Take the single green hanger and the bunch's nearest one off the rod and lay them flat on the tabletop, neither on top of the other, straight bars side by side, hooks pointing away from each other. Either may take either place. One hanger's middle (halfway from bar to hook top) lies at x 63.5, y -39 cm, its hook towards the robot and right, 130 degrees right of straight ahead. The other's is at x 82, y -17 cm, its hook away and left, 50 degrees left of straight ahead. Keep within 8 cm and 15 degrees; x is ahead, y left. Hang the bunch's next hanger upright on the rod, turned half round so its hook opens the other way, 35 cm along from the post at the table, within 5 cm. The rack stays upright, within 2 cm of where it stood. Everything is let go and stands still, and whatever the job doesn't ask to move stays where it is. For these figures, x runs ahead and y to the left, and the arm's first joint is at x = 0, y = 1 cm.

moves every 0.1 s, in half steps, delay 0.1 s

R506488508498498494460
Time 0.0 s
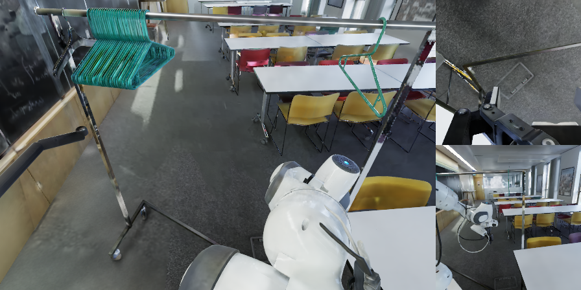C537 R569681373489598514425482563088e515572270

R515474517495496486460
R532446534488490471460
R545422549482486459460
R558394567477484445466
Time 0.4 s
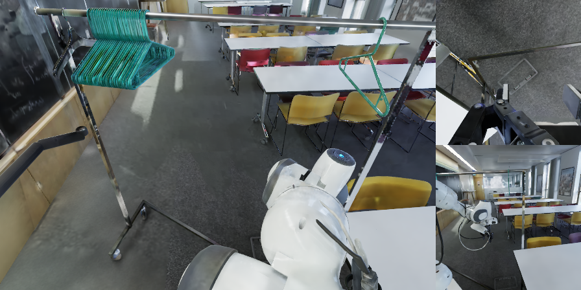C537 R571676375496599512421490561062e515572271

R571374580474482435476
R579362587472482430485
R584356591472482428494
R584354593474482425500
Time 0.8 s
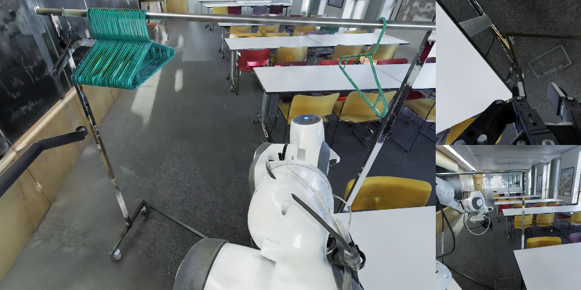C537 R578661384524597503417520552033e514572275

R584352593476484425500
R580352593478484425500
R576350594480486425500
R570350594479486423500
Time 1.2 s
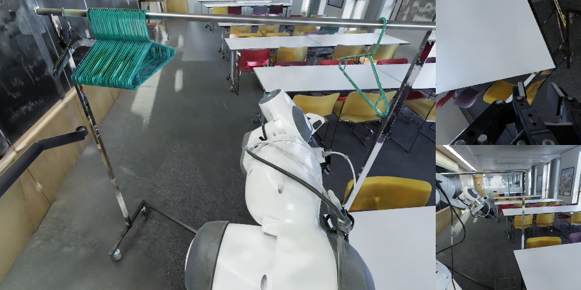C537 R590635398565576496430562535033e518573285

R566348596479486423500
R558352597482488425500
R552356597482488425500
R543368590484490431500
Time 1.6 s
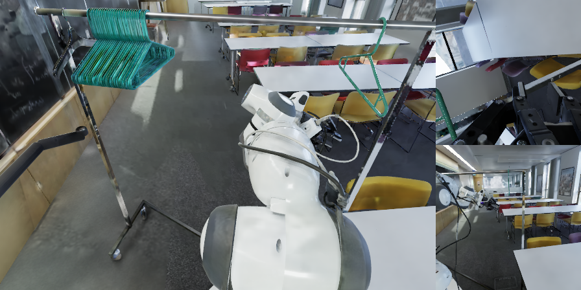C537 R600612411590543497459589521033e523575294

R537380582486490437500
R530400568487494449500
R524412559489494457500
R519432543490496467500
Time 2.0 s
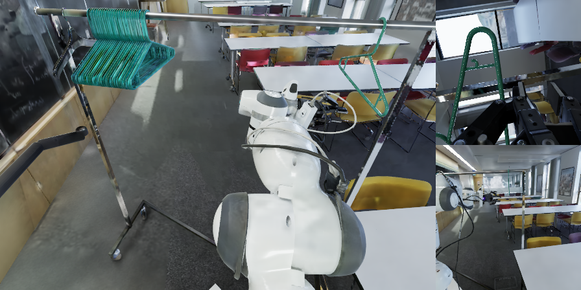C537 R606595423599512501488598514033e527578303

R514446533490498473500
R509464519491500483500
R505478510493502490500
R502486504496502494500
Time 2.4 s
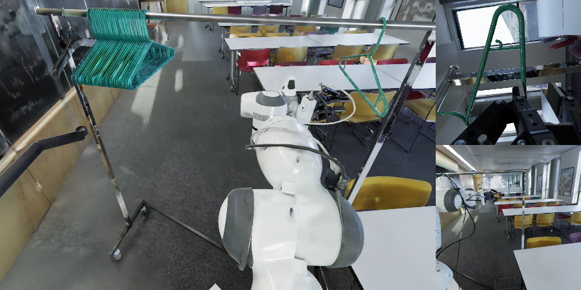C537 R608588427600500503500599511033e529580306

R500488502496502496500
R500488500496502496500
R502490500496502496500
R502492500
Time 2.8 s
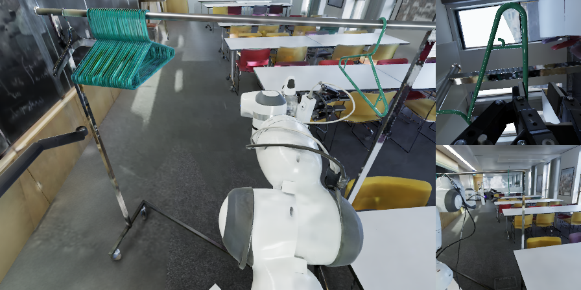C537 R607588428600499502501599511033e529580307

R502496502
hold
R522500495496500500500
R543498487
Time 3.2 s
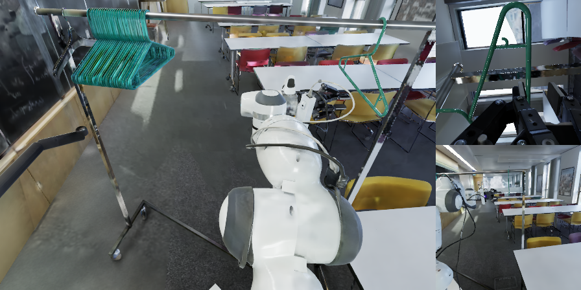C537 R608587428600498502502600509033e529580307

R567498480494500502500
R581498479494498504500
R577498485494496504500
R566498490496496504500
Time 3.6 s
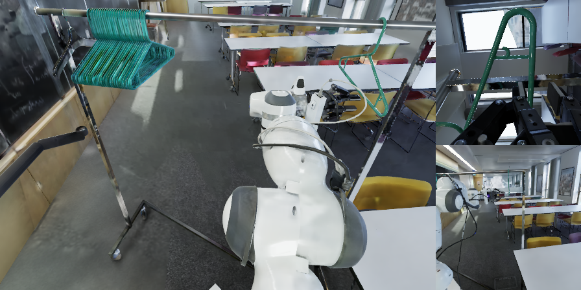C537 R617586425600498499502600506033e530581307

R550500497498494504500
R538500502500494504500
R526502504500494504500
R516504507500494504500
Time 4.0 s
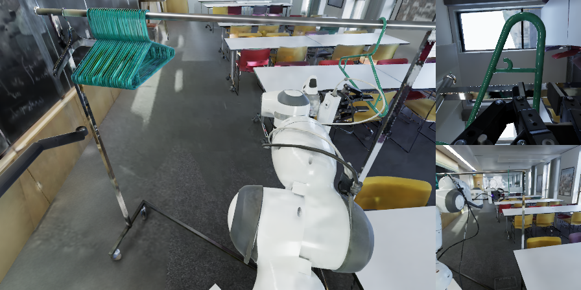C537 R624586423600498499502600505033e532581306

R508504508500494502500
R506504508500494502500
R504502506
R504502506
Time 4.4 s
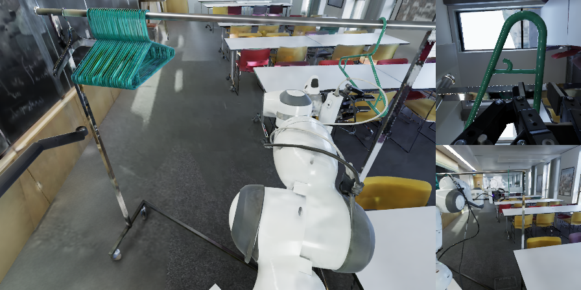C537 R625586424600499500501600504033e533581307

R504502502
hold
hold
R496498498
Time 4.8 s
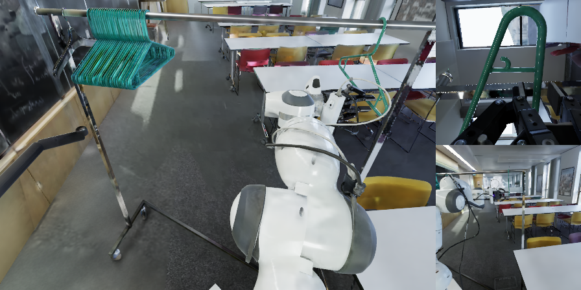C537 R627587424600499502500600504033e533581306

R494498496
R496498496
R498498496
R500500494
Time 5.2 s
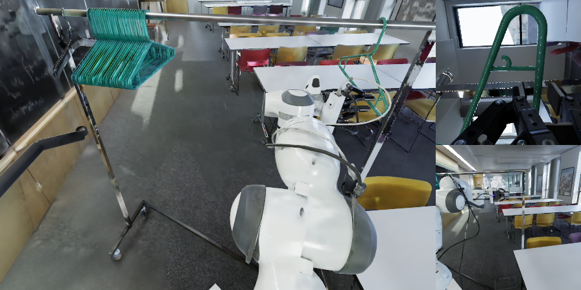C537 R626586425600500502500600505033e533581306

R500502496
R500504496
R498504496
R498504496
R498502496
hold
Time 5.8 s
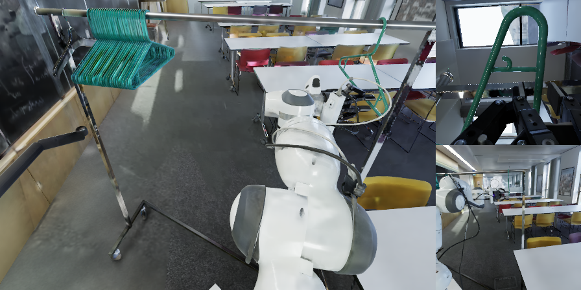C537 R626586424600499502500600504033e533581306

hold
hold
hold
hold
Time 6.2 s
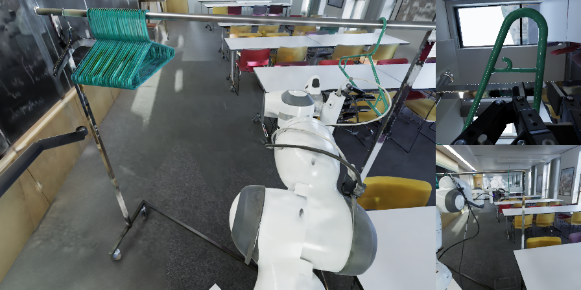C537 R626586424600499502501600504033e533580306

hold
R502502500502500502468
R500502502502500502468
R500502502502500502470
R500502502502500502480
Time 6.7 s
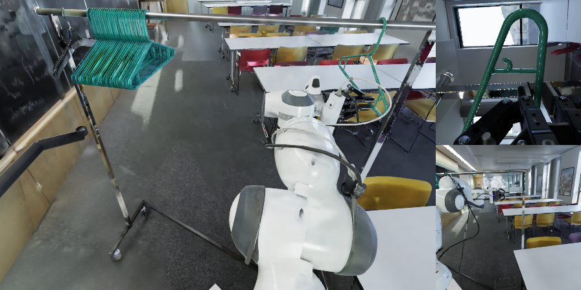C537 R626586424600499502501600504016e533580306

R500502502502500502489
R500502502502500502491
R500502502502500502491
R500500502502500500491
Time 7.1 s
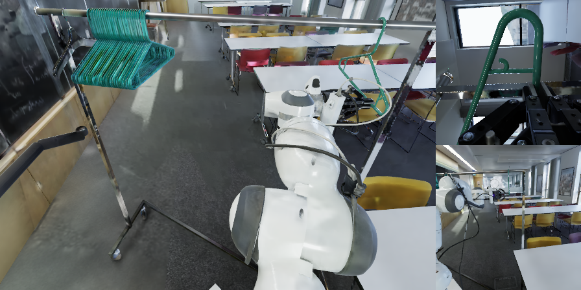C537 R626586424600500502500600504009e533580306

hold
hold
hold
hold
hold
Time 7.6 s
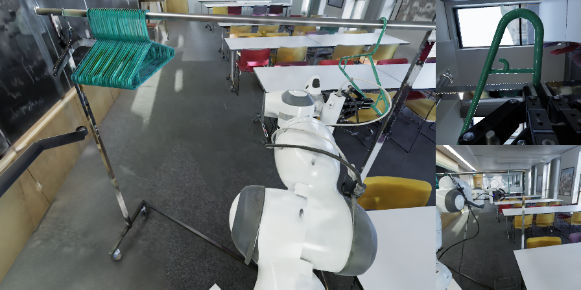C537 R626586424600500502500600505009e533580305

hold
R500478500
R500456498
R495444482
R492438468
R484454433
R480470403
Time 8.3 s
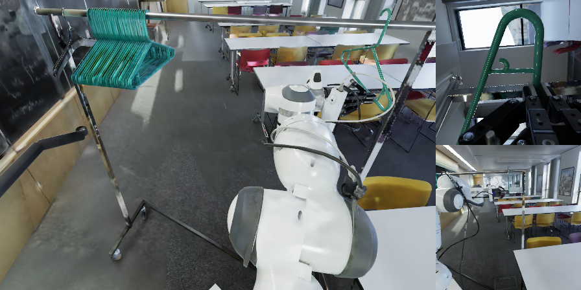C537 R625580422600499502501600508009e531579303

R477502379500500504492
R474528365508500504492
R472570357527500508492
R473602353541502512492
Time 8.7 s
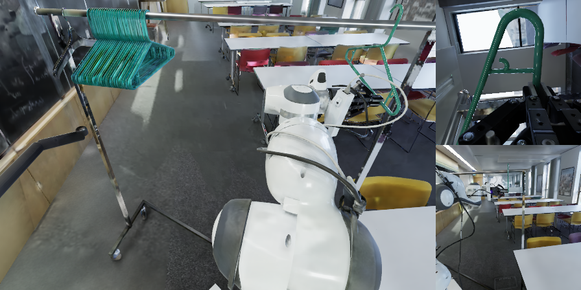C537 R623579409600502502498599512009e525575293

R479630349547504517492
R483642349551506521492
R493650352550508525492
R500652358550512529492
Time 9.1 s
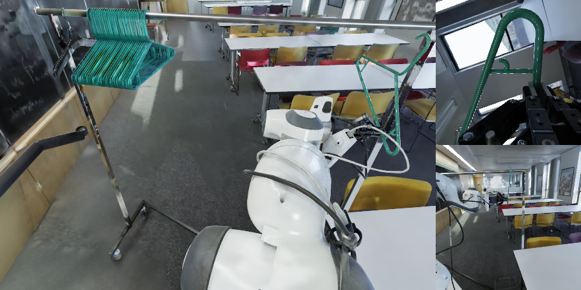C537 R621597391599511501489593535009e516573279

R510654369544516535492
R517654381540518540492
R528656396535522542492
R538656406533526544492
